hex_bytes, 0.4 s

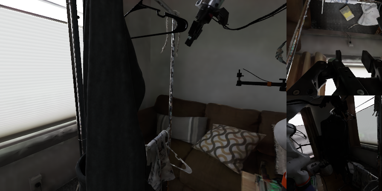R 234 -133 753, -43 88 22, -50 -2 -87, 38. Camera 838, 0 19 98, 100 0 0

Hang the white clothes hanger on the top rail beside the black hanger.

BA0691C7B85594D8D88C6
